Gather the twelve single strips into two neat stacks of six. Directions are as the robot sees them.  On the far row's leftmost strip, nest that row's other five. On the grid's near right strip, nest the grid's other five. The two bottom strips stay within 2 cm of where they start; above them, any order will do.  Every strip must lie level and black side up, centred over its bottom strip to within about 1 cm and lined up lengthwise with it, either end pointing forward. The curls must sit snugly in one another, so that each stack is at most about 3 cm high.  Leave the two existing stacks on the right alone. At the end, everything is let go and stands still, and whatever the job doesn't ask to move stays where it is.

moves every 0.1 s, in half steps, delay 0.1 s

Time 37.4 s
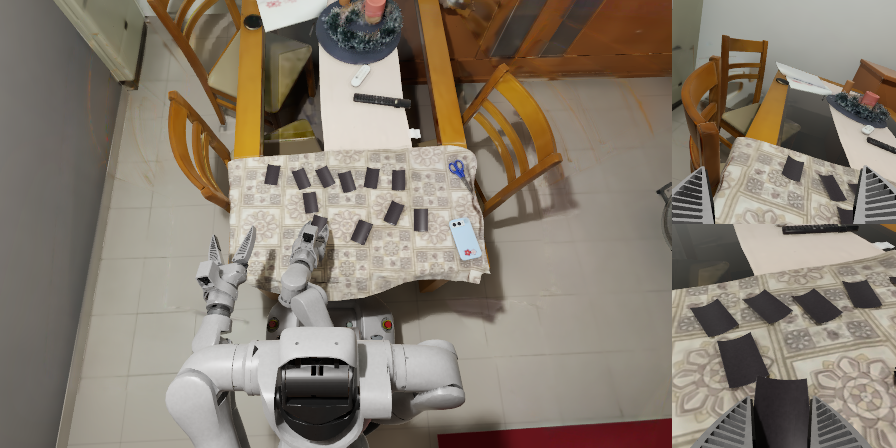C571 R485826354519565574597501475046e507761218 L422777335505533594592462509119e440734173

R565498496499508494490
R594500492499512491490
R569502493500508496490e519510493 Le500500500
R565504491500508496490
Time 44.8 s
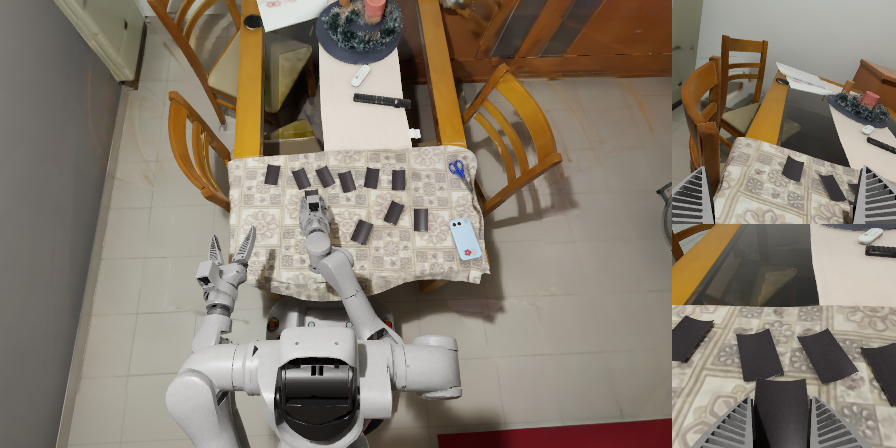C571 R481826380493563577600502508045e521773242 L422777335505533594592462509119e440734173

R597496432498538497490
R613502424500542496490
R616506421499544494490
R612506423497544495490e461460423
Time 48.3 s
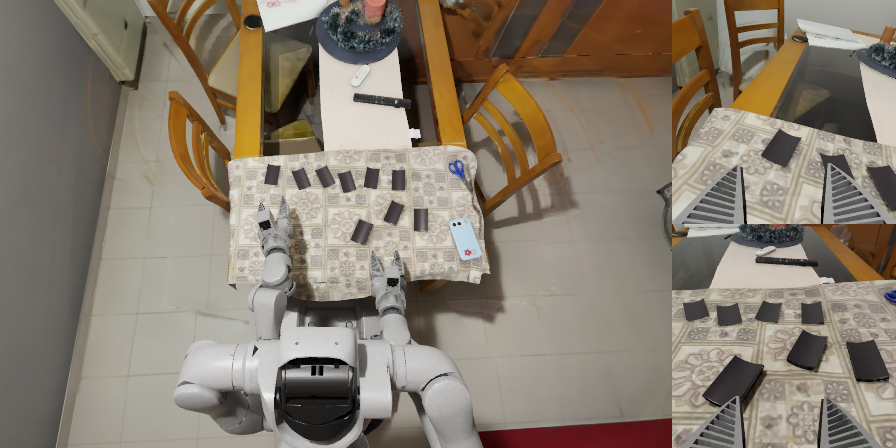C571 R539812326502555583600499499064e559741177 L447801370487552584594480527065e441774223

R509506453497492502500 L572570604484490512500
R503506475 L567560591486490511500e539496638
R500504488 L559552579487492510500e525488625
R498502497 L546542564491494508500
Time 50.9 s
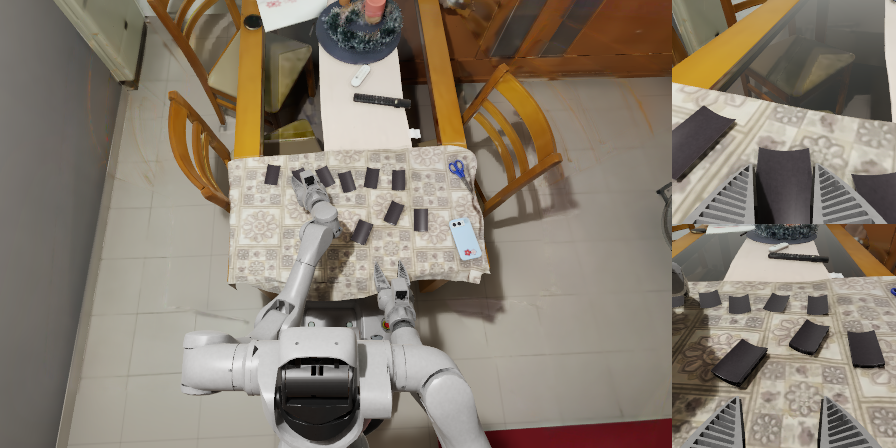C571 R541813318496556583600500505064e565730171 L464830404473562573593496537046e449772272

L502474499
L502468499
L501474497
L502486496
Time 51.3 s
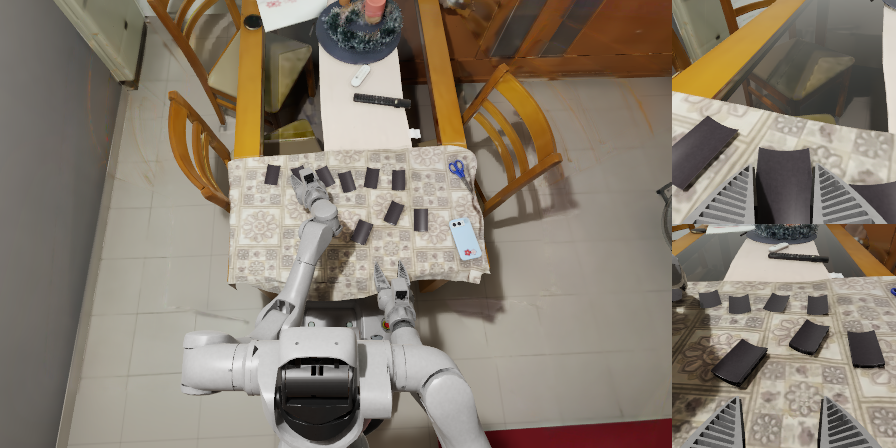C571 R541813318496556583600500505064e565730171 L464826404473562574593496537046e449771272

L503496498
L503500498
hold
hold
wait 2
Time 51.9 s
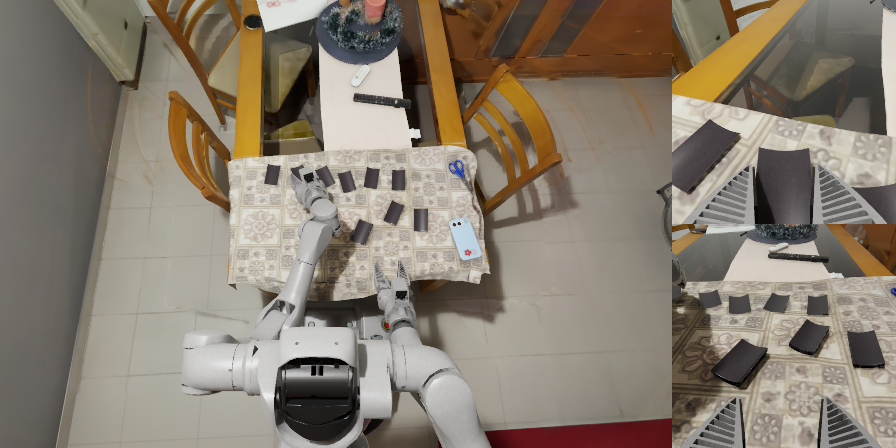C571 R541813318496556583600500505064e565730171 L464825404473562573593496537046e449772272

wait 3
L493496500499506498490
L485494502499512498490
L461494505500520500490
L448496506497526499490
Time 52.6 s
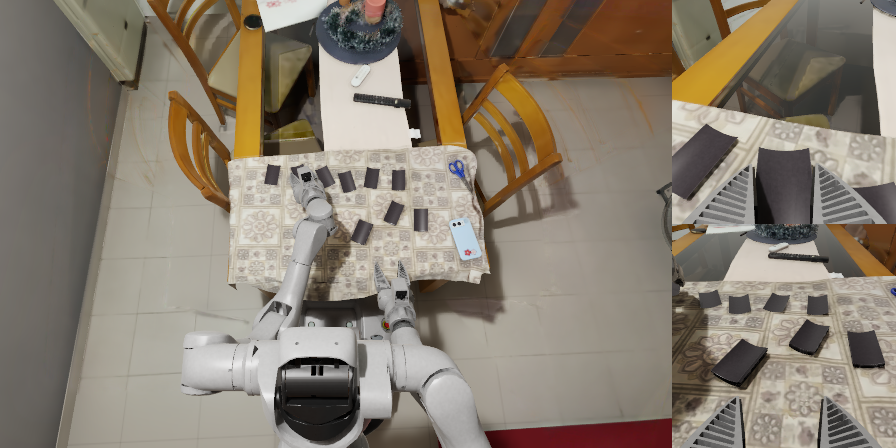C571 R541813318496556583600500505064e565730171 L463823405479563575595495531046e445773271

L431498507497532499490
L428496509497536499490
L420502507498536501490
L423502507498534501490
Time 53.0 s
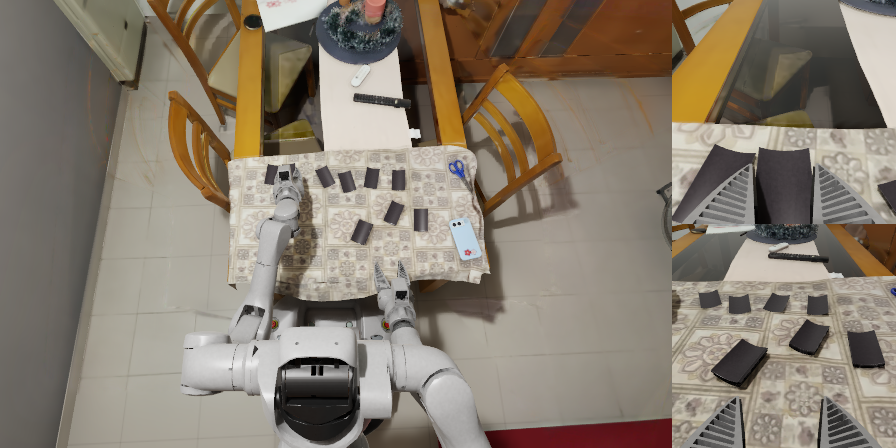C571 R541813318496556583600500505064e565730171 L453823406499565576599492508046e426774268

L430508508499530503490
L440508509501526502490
L451510508501514502490
L460512508
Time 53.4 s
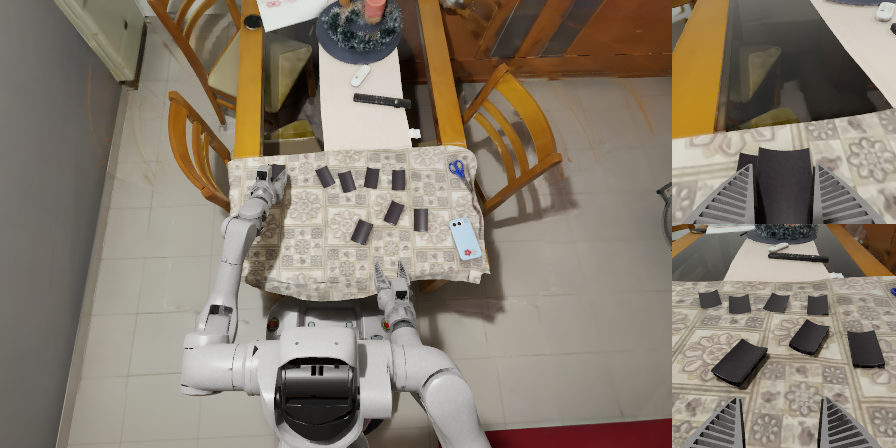C571 R541813318496556583600500505064e565730171 L442825408514565574599492488046e406770268

L483510506
L491506505
L495504503500498500514
L497502502500498500512
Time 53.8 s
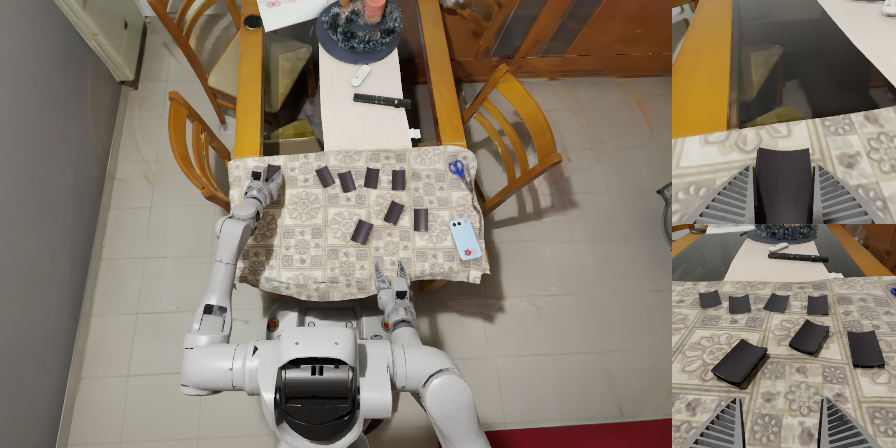C571 R541813318496556583600500505064e565730171 L438827408514565574599492488047e403768268

L498500504500500500509
L495500503
L495498503
L497498502
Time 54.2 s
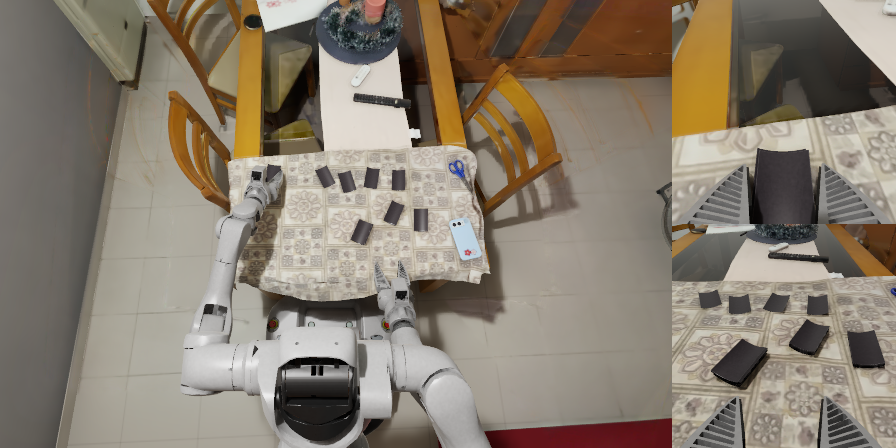C571 R541813318496556583600500505064e565730171 L438827408514566574599492488055e403768268

hold
L505486501502500499510
L513472499502500499510
L546470491500490500507
L575474485500480500500
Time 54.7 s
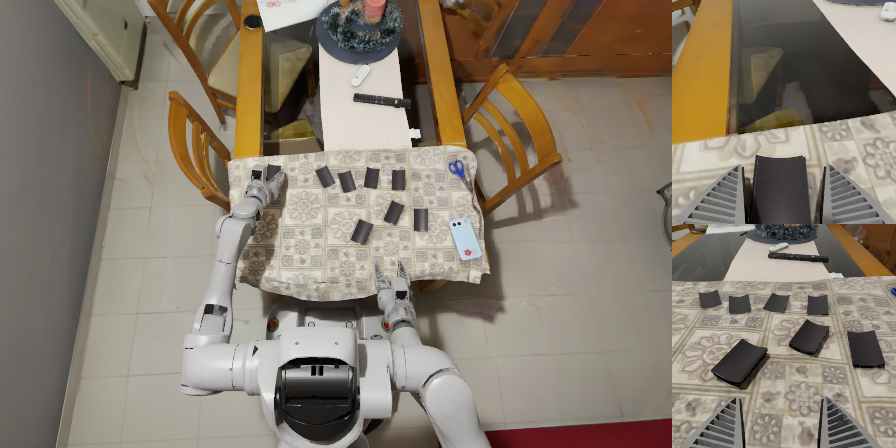C571 R541813318496556583600500505064e565730171 L440824408513565575599493489064e406769268

L614482480501474497500
L625492475502468496500
L638498473502468496500
L635502472501466495500
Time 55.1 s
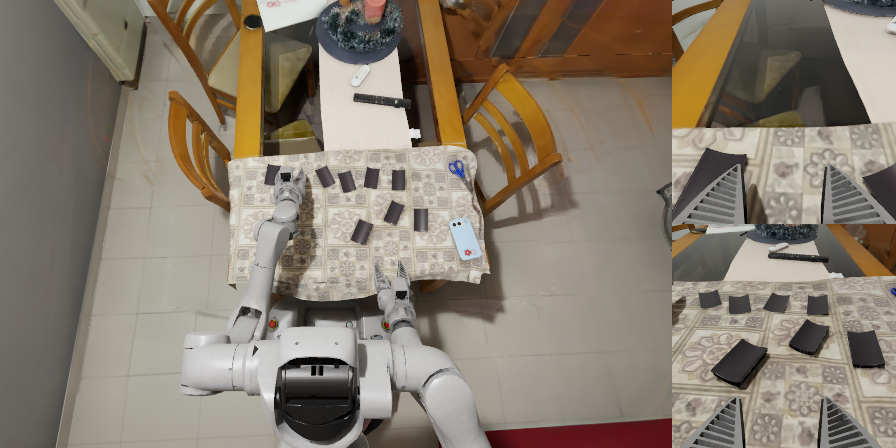C571 R541813318496556583600500505064e565730171 L460821404497564577599494509065e429774268

L619502477500470496500
L607502480500474496500
L583502487501478497500
L568506489502484499500
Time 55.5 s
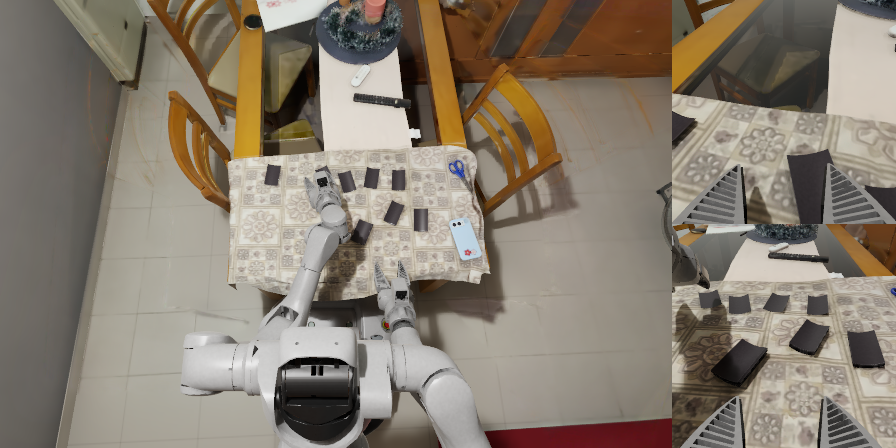C571 R541813318496556583600500505064e565730171 L481822399483564575596492528065e452772269

L541508494502492499500
L524510497
L507504500e493500511
Le492500510
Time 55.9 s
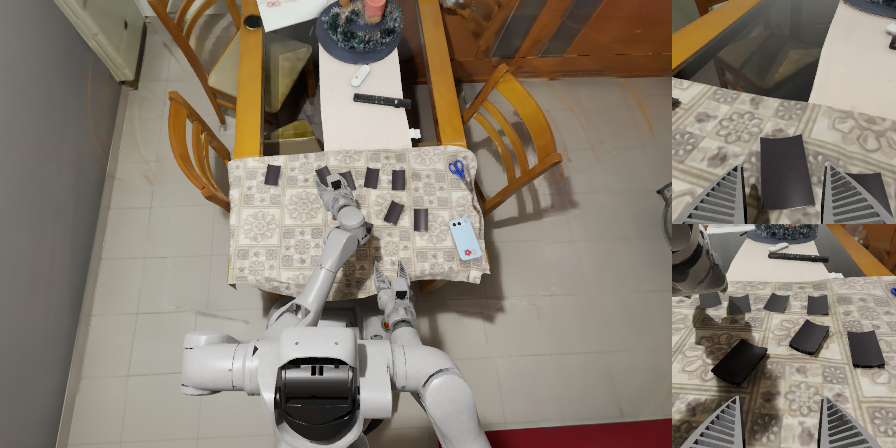C571 R541813318496556583600500505064e565730171 L490825398480564574594491533065e459769271

L495498503
hold
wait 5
L493506519
L484512540
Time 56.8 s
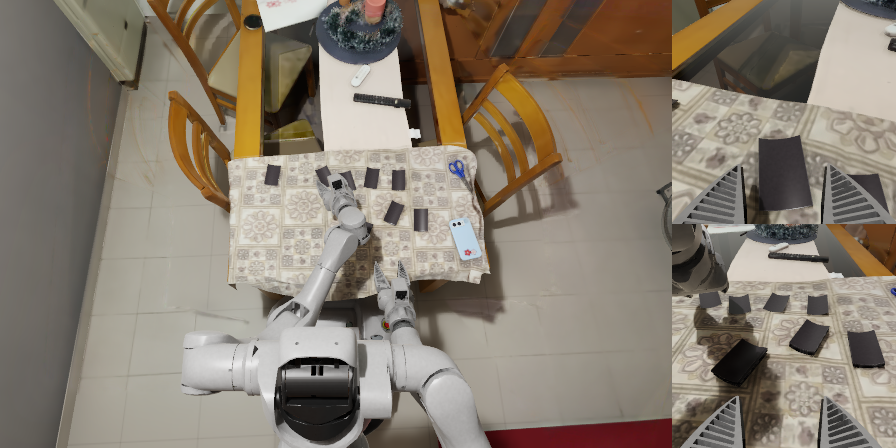C571 R541813318496556583600500505064e565730171 L489825398479564574594492533065e458768273

L485522544
L490528537
L494524520
L498514508
